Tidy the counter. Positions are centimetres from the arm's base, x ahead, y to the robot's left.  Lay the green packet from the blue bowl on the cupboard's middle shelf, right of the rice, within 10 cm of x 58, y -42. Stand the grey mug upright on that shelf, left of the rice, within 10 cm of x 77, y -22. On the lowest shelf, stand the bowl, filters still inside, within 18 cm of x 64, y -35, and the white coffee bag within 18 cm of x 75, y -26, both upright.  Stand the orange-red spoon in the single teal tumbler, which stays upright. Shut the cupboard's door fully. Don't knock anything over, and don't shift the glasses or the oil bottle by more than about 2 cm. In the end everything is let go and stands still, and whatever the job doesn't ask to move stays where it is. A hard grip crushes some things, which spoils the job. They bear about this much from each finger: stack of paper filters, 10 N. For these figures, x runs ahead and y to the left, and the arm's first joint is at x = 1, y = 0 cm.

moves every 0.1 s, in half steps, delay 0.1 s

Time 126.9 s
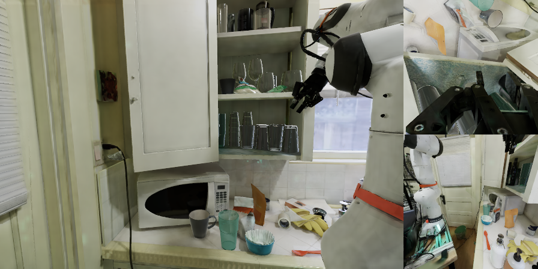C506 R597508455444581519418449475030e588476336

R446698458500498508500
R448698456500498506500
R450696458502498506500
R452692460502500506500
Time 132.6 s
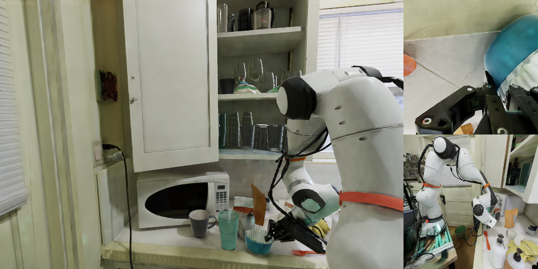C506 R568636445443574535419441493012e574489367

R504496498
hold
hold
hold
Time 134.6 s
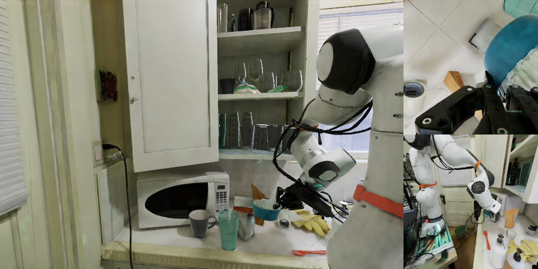C506 R578597449449575543418443503012e584476334

R492328506504556490500
R490330510505560488500
R495332514505562488500
R503338516507562486500
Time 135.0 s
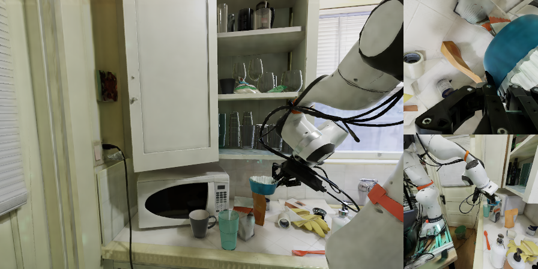C506 R576572453466576555420446525012e584475315

R509346520507562486500
R515368525505554488500
R517382533504546490500
R518406539502534492500
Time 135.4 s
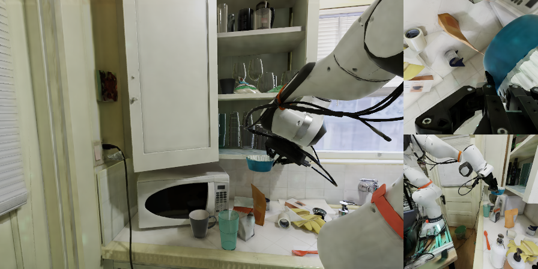C506 R575551456486575564426449544012e575476304

R516426541500524494500
R514450537498514496500
R513466531498510496500
R509482524496506496500
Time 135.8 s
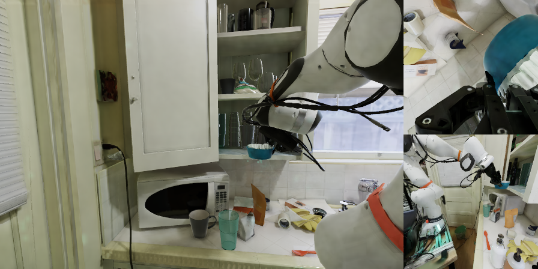C506 R576542460492574567430449549012e570477304

R505490518496504496500
R503494516
R503494512
R503494512
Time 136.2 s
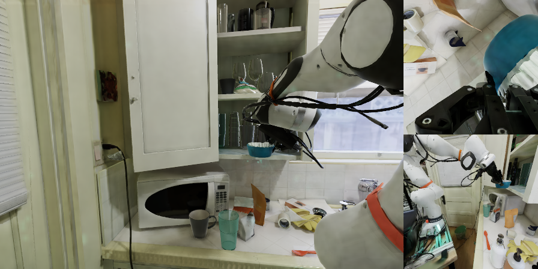C506 R577541461493575566430449550012e570477305

R504494510
R502494510
R502496508
R500498504
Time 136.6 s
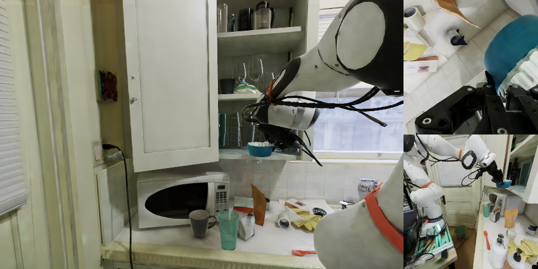C506 R577541462495575565430451551012e569477306

hold
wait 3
R502500508
R503502516
R506502544
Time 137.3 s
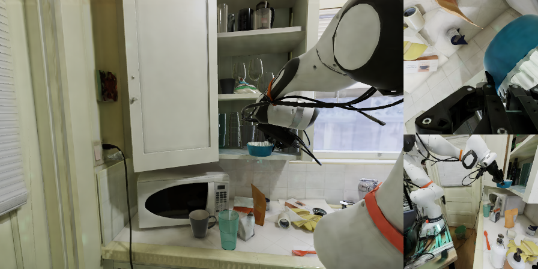C506 R577540463495576565430451551012e569476308

R509504568
R514504603
R517506627
R518506641
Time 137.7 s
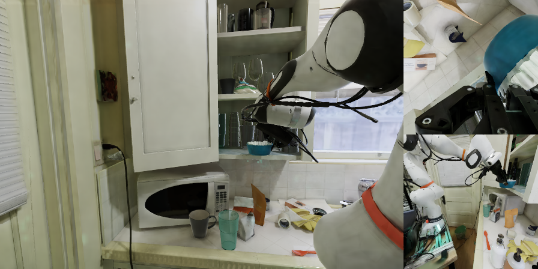C506 R579541472495576564429452552012e571475317

R518508645
R514508631
R509508614
R504510588
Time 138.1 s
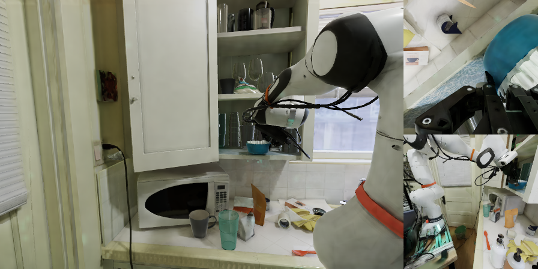C506 R582543489496577564430452553012e576476333

R499512566
R496514548
R495514534
R495508524
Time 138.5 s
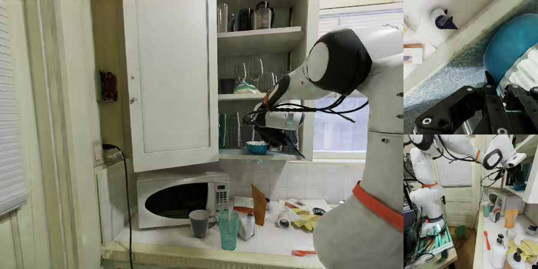C506 R583545497495577564430452553012e579477341

R493504516
R493502512504500500516
R494502508504500500516
R494502508504498500513
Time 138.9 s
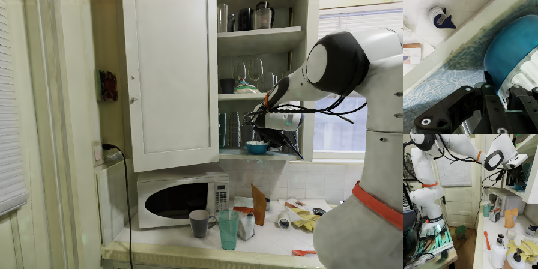C506 R583546498495577564430451553027e579478343

R494502508
R494502506
R496502504
hold
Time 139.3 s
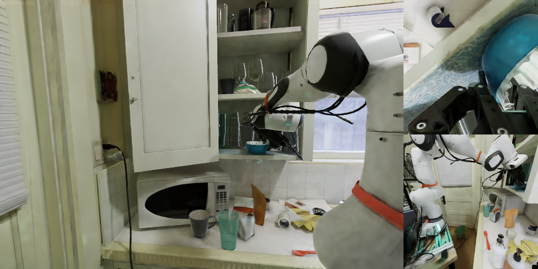C506 R582546499495576565430451552028e580478343

hold
hold
hold
hold
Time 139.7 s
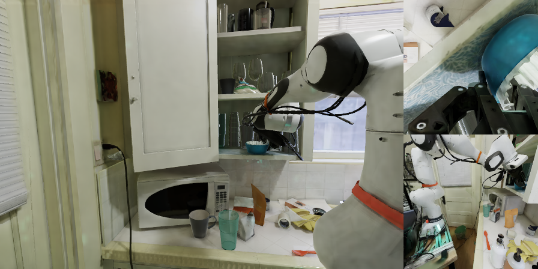C506 R582546499495576565430451552028e580478343

hold
hold
hold
hold
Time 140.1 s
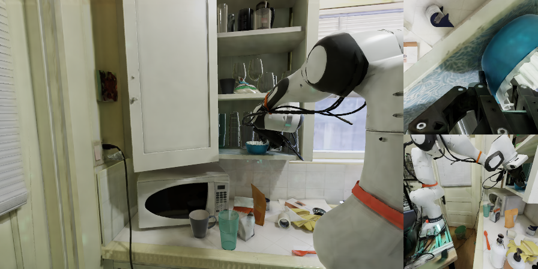C506 R582546499494576565430451551028e580478343

hold
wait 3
R502490490
R503482482
R504462464
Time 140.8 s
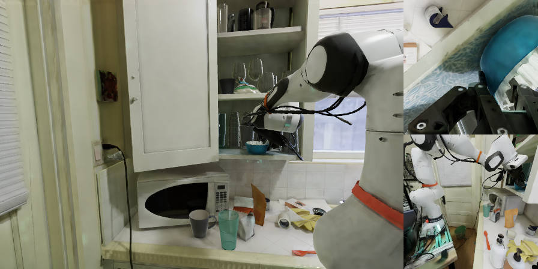C506 R582545499494575566430450551028e579477342

R504446448
R503448424
R500454404
R495476386496498496520
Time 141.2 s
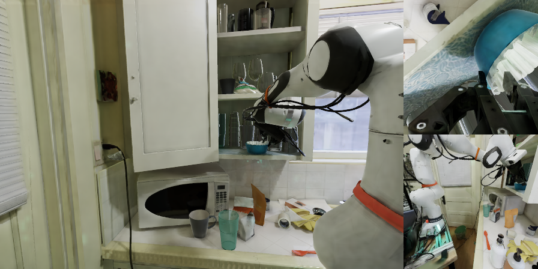C506 R582537493494574567430449550030e577476334

R489494375496494494520
R489514385499484488517
R490526401501476482507
R493538424503462474500
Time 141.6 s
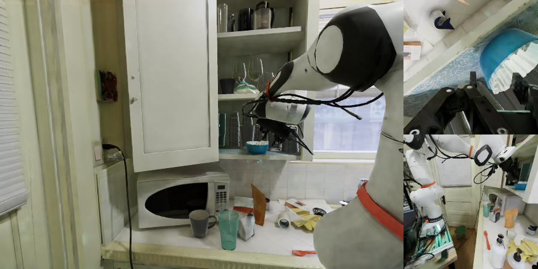C506 R580537481492574567425452545049e575475325

R494546444507452468500
R494554458510442464500
R492558464512436460500
R489556466512434460500
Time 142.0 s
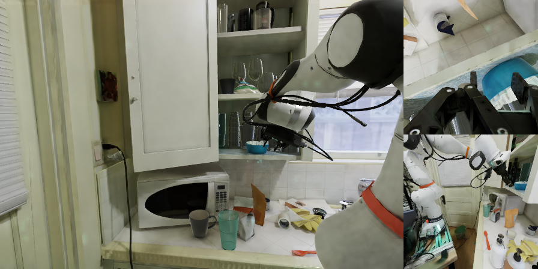C506 R579544475486573567409464520048e576475320

R487554467514432459500
R483560467514432461500
R481564465516430463500
R474584461515432471500
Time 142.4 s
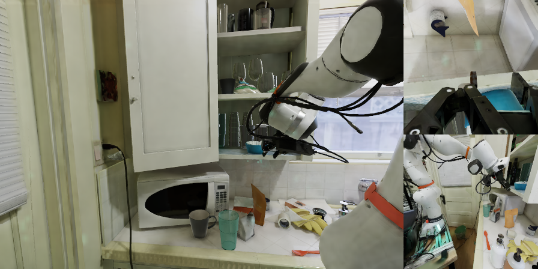C506 R576553471476573565403483484048e581475320

R466598458517434477500
R458618456517440489500
R465596466512458495500
R458608464510458502500
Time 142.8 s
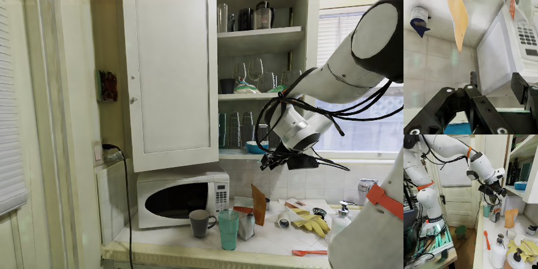C506 R570570464461569561412492453048e585475324

R452612464510460508500
R448622462509460514500
R457614468507466512500
R465600474508472510500
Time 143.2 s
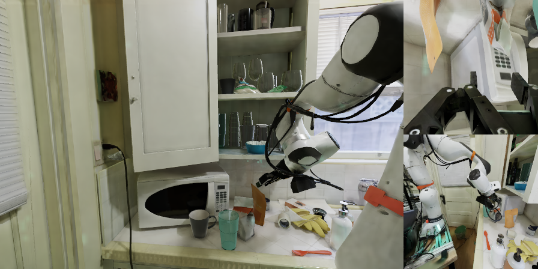C506 R563586458445563555423489437048e585475331

R475572485506480506500
R480552489504486506500
R488528495502490504500
R494514498500494502500
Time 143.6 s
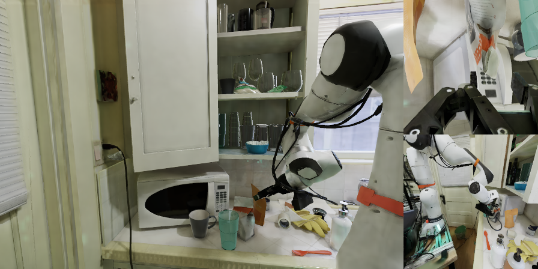C506 R560594456440560553428488432048e583476337

R498504502
hold
hold
hold
hold
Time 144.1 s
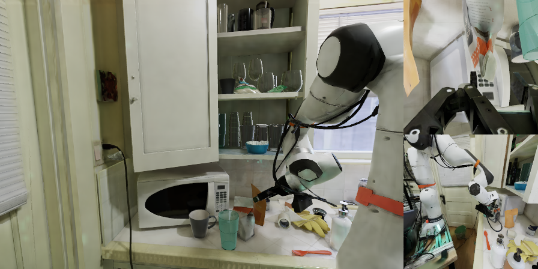C506 R560594456439560552429488431048e582476338

hold
hold
hold
hold
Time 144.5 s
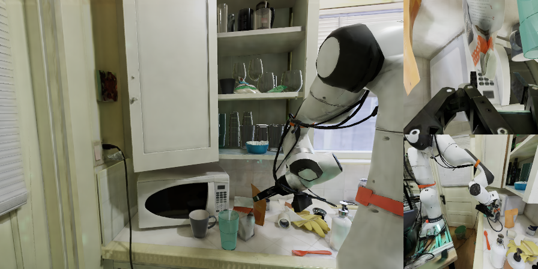C506 R560594456439560552429488431048e582477339

hold
hold
hold
hold
hold
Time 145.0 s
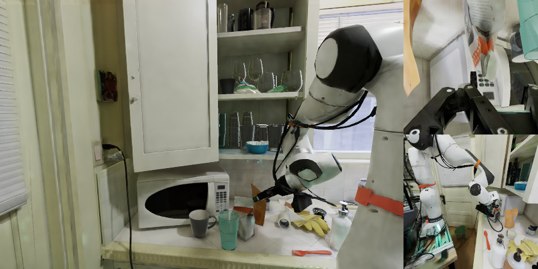C506 R560595456439560552429488431048e582477339

R494506506500496500500
R487514515500490502500
R475528527500488500500
R468544539500488498500
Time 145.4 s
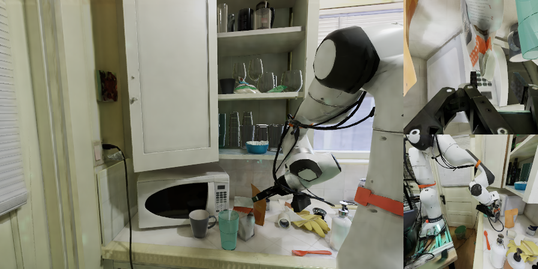C506 R558595457437559550432487428048e580477342

R460554544500490498500
R454558546
R458550544
R464540539
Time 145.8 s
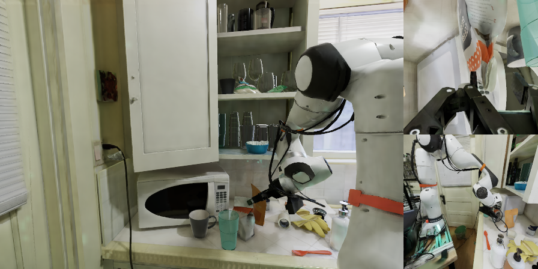C506 R552603462435561545436487425048e575480350

R477524527
R487512519
R493502514504504500460
R495498512504506502460
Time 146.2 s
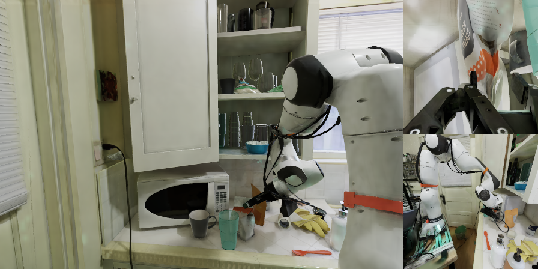C506 R550605464435561545436487424040e572482354

R498496508504506502460
R498496506504506502465
R500496502502504500475
R502494500502502500478
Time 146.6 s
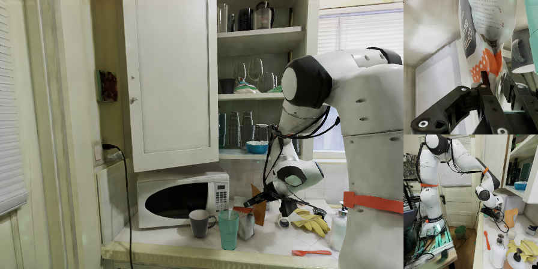C506 R550605465435561546435487425023e572482354

R502482500502502500478
R502470500502502500478
R502438500
R502406500
R500366500
R498338498502506502490
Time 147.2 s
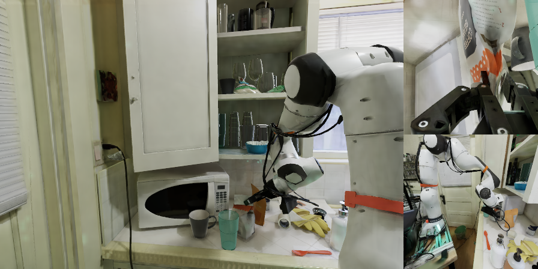C506 R550599466435562545436488424023e574481350

R498318494502506504490
R496308490502506504490
R497298486502504504490
R497292484502504504490
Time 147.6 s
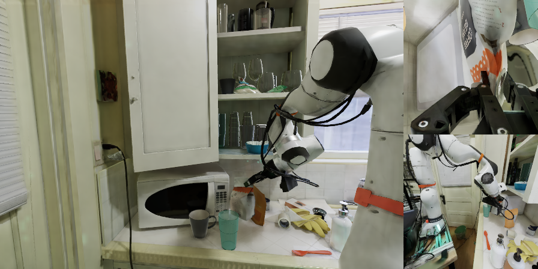C506 R550576467435562545436488424023e582477337

R497288486502506504490
R496288490502508504490
R490290494502512502490
R482294495502514502490
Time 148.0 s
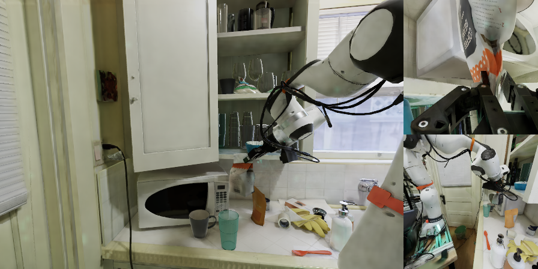C506 R550547467436561547435489425023e588475323

R472308499500516502490
R468322501500516504490
R470352503498516504490
R476376503498514502490
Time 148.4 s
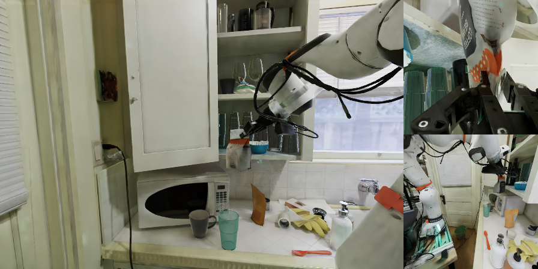C506 R545521467439560552430489430023e590475316

R484410503498512500490
R492434502498510500490
R498456500498508500490
R502470498
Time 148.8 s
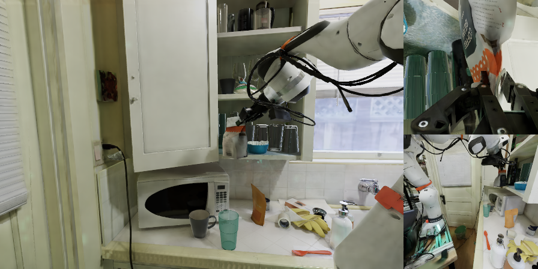C506 R542512468441560554427489433023e589475315

R504476496
R504480496
R502480496
R502480496
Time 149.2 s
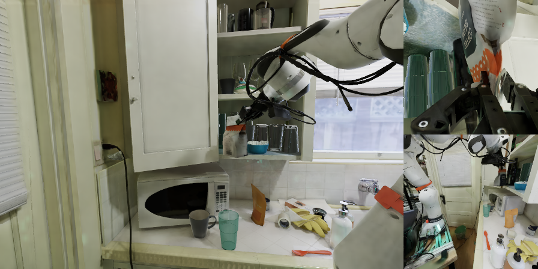C506 R542511468442560554426488434023e588475315

R500486496
R500492496
R500498496
hold
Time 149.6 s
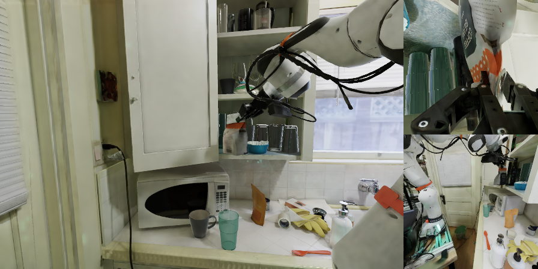C506 R542509468442560555426488434022e588475314

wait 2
R500502508500504500490
R499504518500510500490
R498504550500524500490
R497506580500538500490
R493512612500552498490
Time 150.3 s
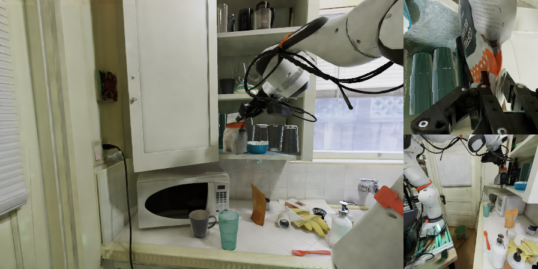C506 R542508472448561560419487443022e585475317

R488514636500560498490
R488514648500562498490
R488510650502562500490
R492510636504552502490
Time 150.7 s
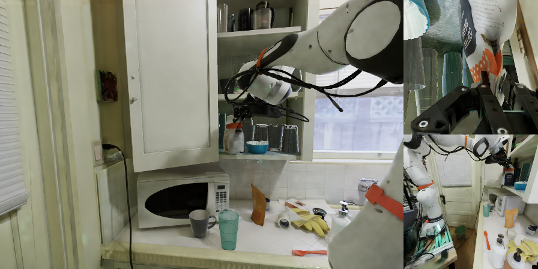C506 R541511486468563571406489468022e580475325

R495506620504542502490
R498508596504526502490
R499506578506516502490
R497504560506508502490
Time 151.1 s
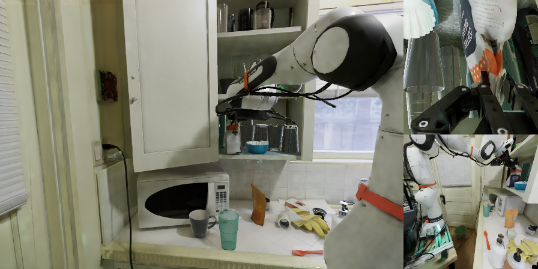C506 R541514499482563575402488486022e576476337

R496506550506504502490
R494504536
R493502528
R491502524504498500522
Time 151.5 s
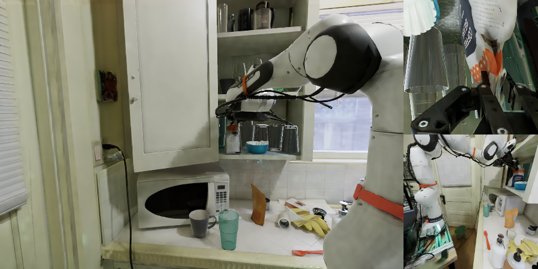C506 R542514502482563576402488487022e575477340

R491502520504498500522
R491502520504498500522
R491506518504498500514
R491510516
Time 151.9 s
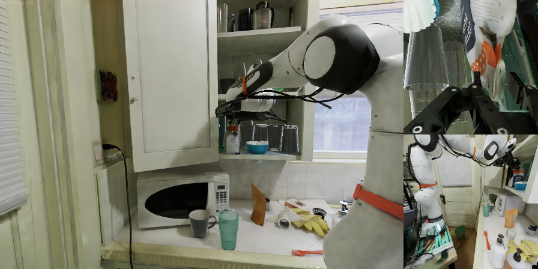C506 R541513503482562577402487487045e575477341

R493512512
R498506508
hold
hold
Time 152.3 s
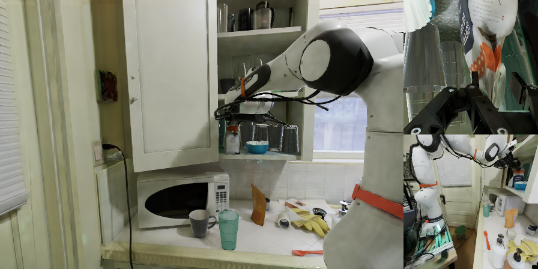C506 R540514505482561577402487487045e575478343

R500496496
R500500496
R500502494
R500502494
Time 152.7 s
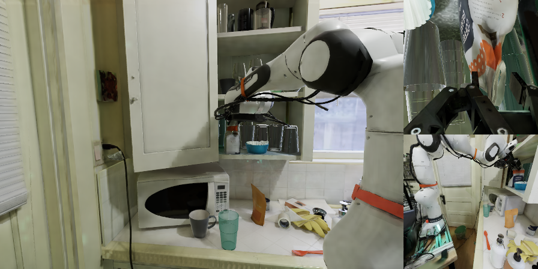C506 R540514505482561577402488487045e574478343

R500502494
R500502494
R500502494
R500502494
R503496484
R505488476
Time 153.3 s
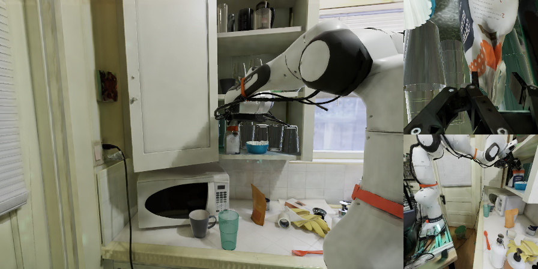C506 R540514505482561577402488486045e575477342

R508476450
R513466426496502498500
R516478407486504495500
R518494397478506493500
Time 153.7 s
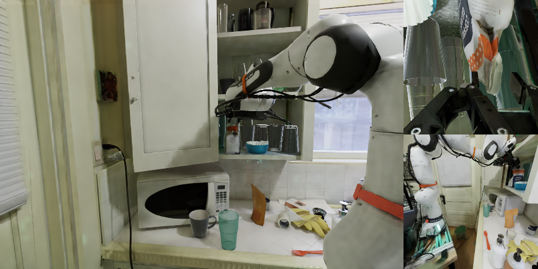C506 R541509500482561577402488486045e575476337

R523526387464512490500
R527552383455518486500
R525578377449528486500
R521592375447534484500
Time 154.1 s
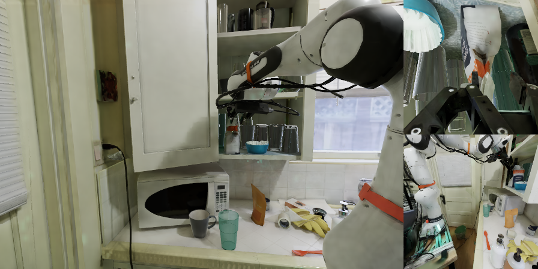C506 R542516481489579560401491494045e576475328

R505608384454544488500
R491616393464552492500
R468628409482562497500
R453636420494568502500
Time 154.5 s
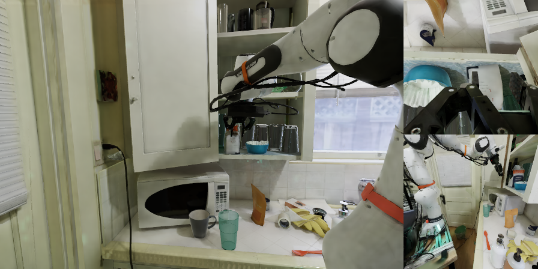C506 R538530468500589545401493513045e575475325

R441642429506572504500
R433642439516574505500
R430642451524570503500
R428644463530564501500
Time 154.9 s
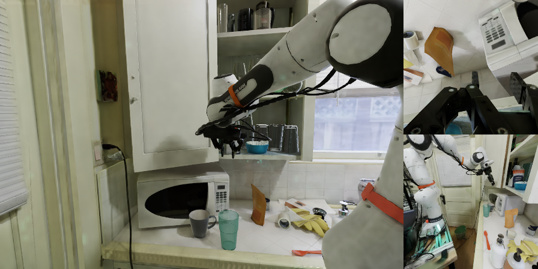C506 R525552457514589544411492546045e572475325

R425650477534556499500
R423654487536548498500
R422658497538538492500
R422660503541532488500
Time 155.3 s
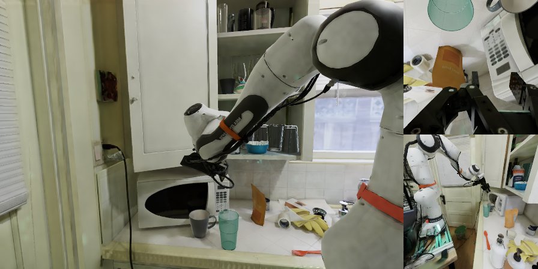C506 R514575450529580552424486564045e566477335

R425652511541524482500
R421640521539518480500
R427618529535512481500
R435600533533508483500
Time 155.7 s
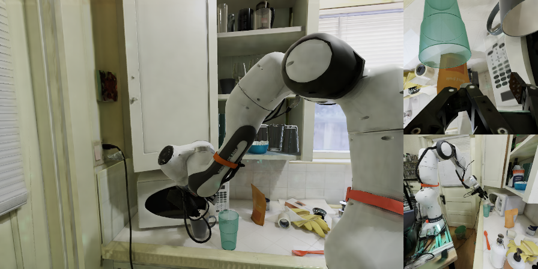C506 R506597448543566561428484568045e559484352

R450572534527504487500
R462550534522502491500
R473524531518502495500
R481506529514502499500
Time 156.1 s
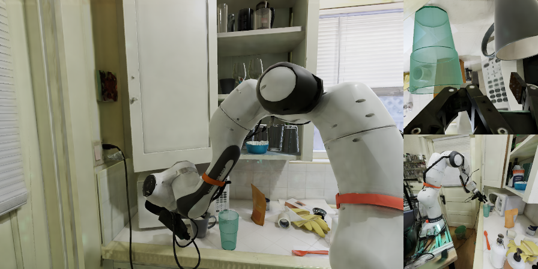C506 R501608449549559565429484568045e552492363

R485496525514500501500
R487492521512500501500
R487494519512498501500
R487494517512498501500
